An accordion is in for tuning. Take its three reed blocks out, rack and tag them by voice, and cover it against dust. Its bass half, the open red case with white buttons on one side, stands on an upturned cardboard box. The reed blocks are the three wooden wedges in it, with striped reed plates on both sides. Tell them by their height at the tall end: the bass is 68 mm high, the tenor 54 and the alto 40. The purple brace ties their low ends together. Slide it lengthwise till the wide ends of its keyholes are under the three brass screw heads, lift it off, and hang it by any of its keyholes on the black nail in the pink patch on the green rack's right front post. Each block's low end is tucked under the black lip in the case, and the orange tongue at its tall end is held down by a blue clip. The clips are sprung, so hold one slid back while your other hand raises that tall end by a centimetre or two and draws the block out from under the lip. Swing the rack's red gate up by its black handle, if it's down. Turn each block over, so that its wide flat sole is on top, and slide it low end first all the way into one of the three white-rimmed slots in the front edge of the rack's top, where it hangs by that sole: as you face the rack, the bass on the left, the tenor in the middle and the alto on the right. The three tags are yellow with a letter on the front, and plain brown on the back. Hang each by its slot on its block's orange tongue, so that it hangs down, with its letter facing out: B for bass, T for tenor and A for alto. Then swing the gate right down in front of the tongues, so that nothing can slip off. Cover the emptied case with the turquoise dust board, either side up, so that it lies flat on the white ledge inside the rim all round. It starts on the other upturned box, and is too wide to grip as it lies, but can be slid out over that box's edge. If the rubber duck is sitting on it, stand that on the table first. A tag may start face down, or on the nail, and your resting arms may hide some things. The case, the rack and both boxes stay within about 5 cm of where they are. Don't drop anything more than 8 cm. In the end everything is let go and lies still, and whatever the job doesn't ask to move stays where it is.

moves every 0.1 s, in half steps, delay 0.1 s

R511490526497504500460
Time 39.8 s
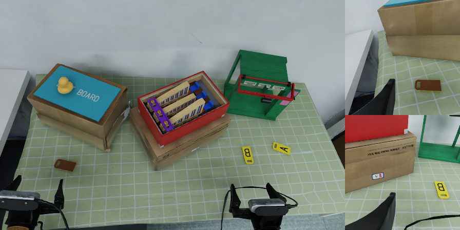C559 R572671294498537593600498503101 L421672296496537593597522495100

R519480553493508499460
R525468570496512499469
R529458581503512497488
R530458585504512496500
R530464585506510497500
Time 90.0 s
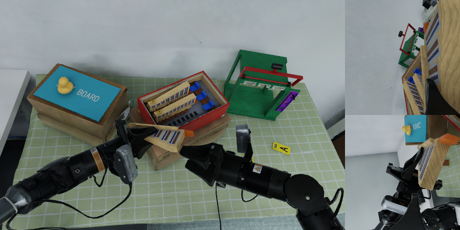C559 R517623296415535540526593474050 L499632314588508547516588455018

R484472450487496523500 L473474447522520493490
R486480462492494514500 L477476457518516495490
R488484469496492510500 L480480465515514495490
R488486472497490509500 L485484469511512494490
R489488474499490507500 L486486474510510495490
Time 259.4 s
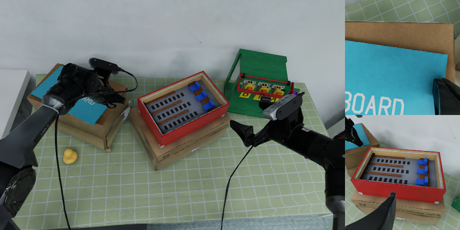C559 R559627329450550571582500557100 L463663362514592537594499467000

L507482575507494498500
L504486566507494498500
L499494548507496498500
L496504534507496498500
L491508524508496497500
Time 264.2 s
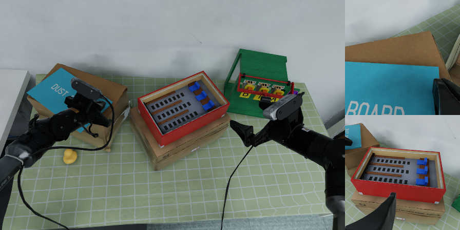C559 R559627329450550571582500557100 L458658352531561573587512452000

L481434488555490523500
L471440481549486529500
L462446476545482531500
L452456469538480535500
L446462464535480538500
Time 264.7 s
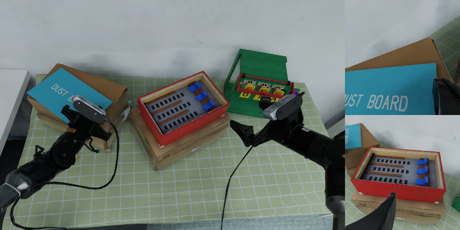C559 R559627329450550571582500557100 L456654344519542589581544461000

L439468460528478540540
L435472459524476539540
L429474456520474540535
L425478455517474540516
L420482454514474540500
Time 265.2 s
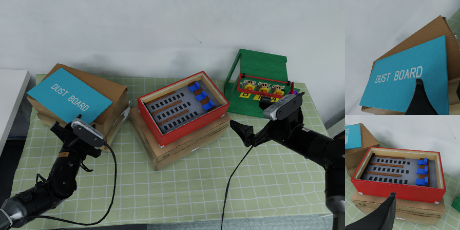C559 R559627329450550571582500557100 L447655333499535594567570474045

L420482456511476538500
L439478471511480526500
L453486481508486527500
L461494486507490531500
L470504494503496535500
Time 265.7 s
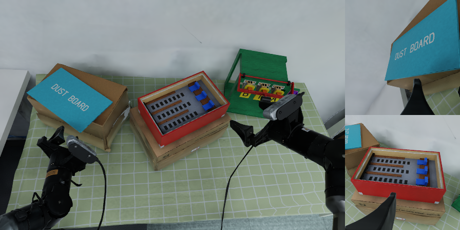C559 R559627329450550571582500557100 L437657325485531594550584480046

L477506501504498534500
L486504506503500530500
L492494509505500521500
L493490510506500517500
L493490510506498517500
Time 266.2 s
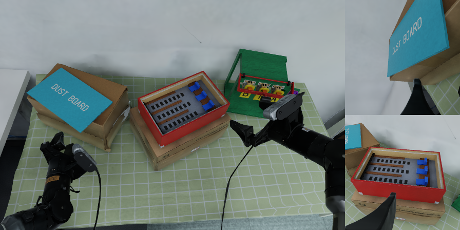C559 R559627329450550571582500557100 L435663324483532593533591475046

L493492510508498518500
L492490512508498518500
L495490512506500517500
L496486510508500512500
L495482512509498508500
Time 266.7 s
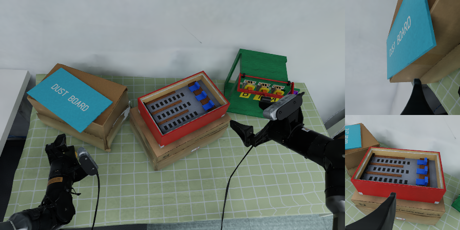C559 R559627329450550571582500557100 L435666324482532593523593472046

L493478510509496505500
L492476512510494504500
L492476512509494503500
L492474512510494501500
L496478510508494500500
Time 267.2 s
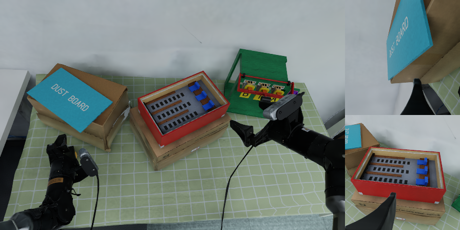C559 R559627329450550571582500557100 L434666324481531593520594473046

L500482508507496498500
L502488507
L500496503
hold
hold
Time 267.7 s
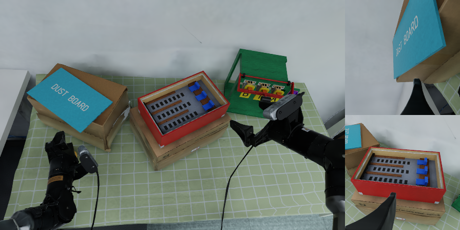C559 R559627329450550571582500557100 L434663325480528594521595476046

hold
L509502514
L517502526500498500500
L523502535500496500500
L527504536
L524504536501496499500
L524502536501494499500
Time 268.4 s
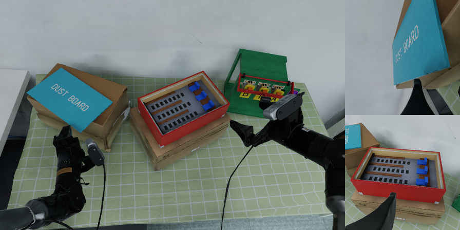C559 R559627329450550571582500557100 L438664331477529593520595476046

L523500537
L523500537501494499500
L512502522
L505502510
L496502502
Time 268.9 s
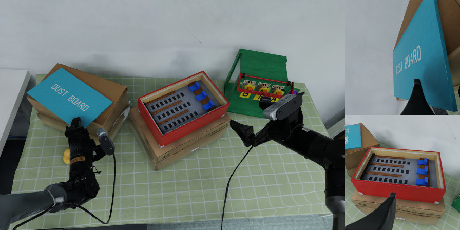C559 R559627329450550571582500557100 L443665338475528593520595477046

L496502499
L496500499500498500460
L496500499500498500460
L496500499500498500469
L499504499499500499488
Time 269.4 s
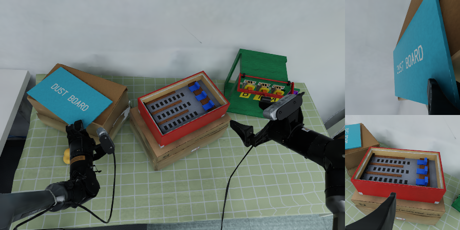C559 R559627329450550571582500557100 L442662338474524593518596480010

L501514496494502495491
L503516494494500492491
L501514496495500493491
L507490495502502486491
L513468495508504477491
L514444497514504470491
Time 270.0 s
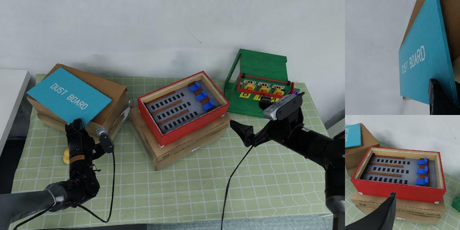C559 R559627329450550571582500557100 L442661338474524594519596481009

L518428498520504464492
L523414499523504461493
L527404500525506458494
L531396502528508458494
L533390500531508461495
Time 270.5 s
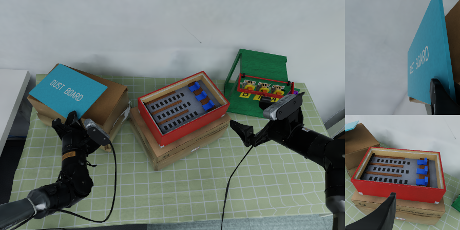C559 R559627329450550571582500557100 L443646338479517596544590494006

L526416502524506474495
L517446499515504487496
L508466500510502495496
L507470498508502500496
L506470500510502501496
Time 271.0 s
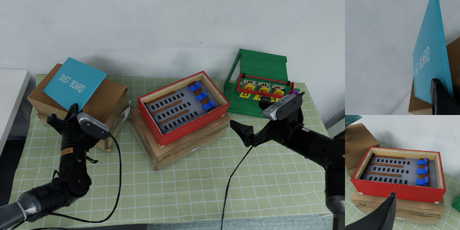C559 R559627329450550571582500557100 L446640338483513598555584498005

L506470500510502501496
L503474500509500503496
L500476500507500504496
L497480500507498504496
L494484500506498505496
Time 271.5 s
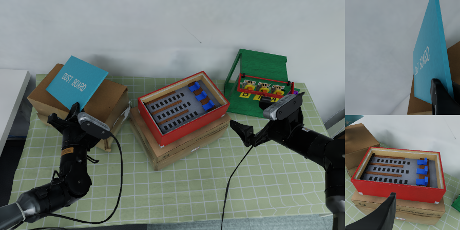C559 R559627329450550571582500557100 L447638338485512598556583499005

L494490500503498506496
L497494500
L497496500
hold
hold
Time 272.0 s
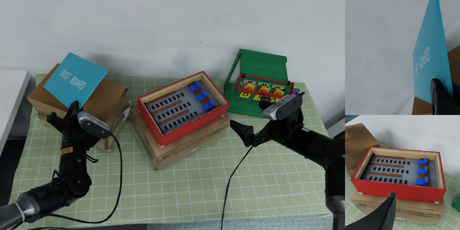C559 R559627329450550571582500557100 L447636338484510598554584501005

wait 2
L500474497508500486496
L503448494515502473496
L508438494518504463496
L513440495518504460496
L520452496514506456496
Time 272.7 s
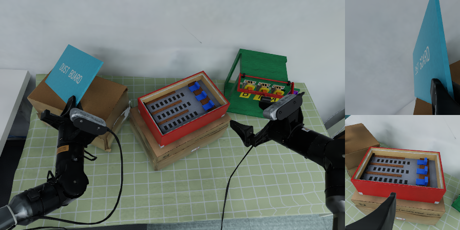C559 R559627329450550571582500557100 L447627337486503599567574507005

L527458498512510454496
L530466497511510453496
L532472497509512452496
L534476499508512453496
L534478499507512452496
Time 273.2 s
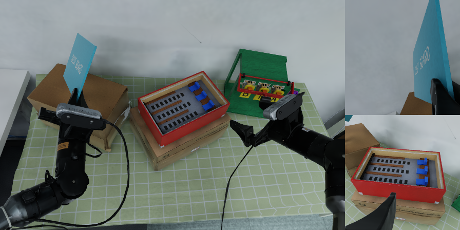C559 R559627329450550571582500557100 L452619337491498600587549509005

L534478499505512453496
L534480499505514453496
L534484499504514455496
L534488499502514453496
L537490499502516453496
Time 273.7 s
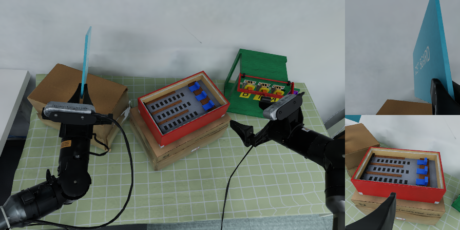C559 R559627329450550571582500557100 L457614336496494600598519505005

L538492500501516455496
L538496500501516455496
L541496500500516456496
L544502500498518455496
L545504501497518456496
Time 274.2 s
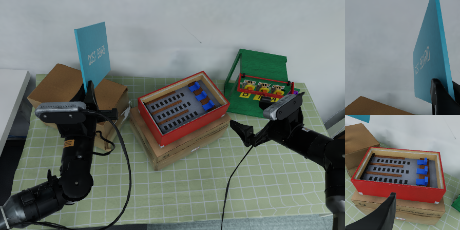C559 R559627329450550571582500557100 L461610335500491600599485499005

L545508501497518456496
L547508502496518458496
L548510501496518458496
L550512500496518458496
L550516500493520458496
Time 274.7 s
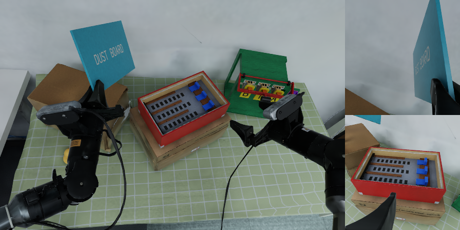C559 R559627329450550571582500557100 L466610335505491599590458492005

L550518500493520458496
L552522499490520458496
L555524499490520458496
L557528498489520459496
L557530498489520459496
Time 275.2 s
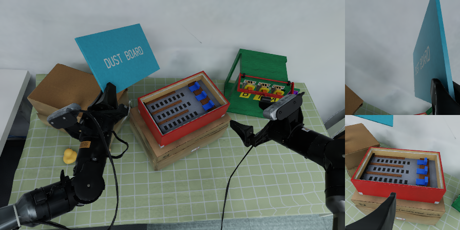C559 R559627329450550571582500557100 L474613334512492599569429486005

L559534495486520460496
L561538493484520461496
L562542492483520460496
L563544491482520461496
L565548489480520463496
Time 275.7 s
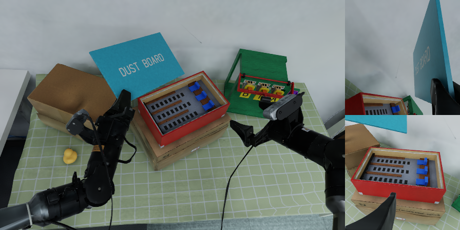C559 R559627329450550571582500557100 L483618333520496598544411488005

L565552486479520464496
L567556483477520463496
L569558479476520464496
L563560479476518470496
L554562480479516475496
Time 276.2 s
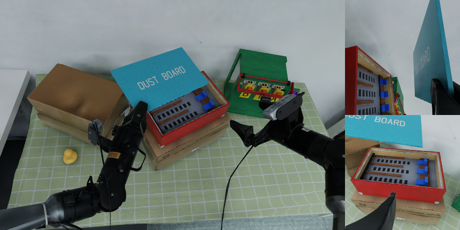C559 R559627329450550571582500557100 L494626330529502596517401497005

L542566484484512485496
L531568488488510492496
L521558492493508499496
L513552495496504502496
L508548497
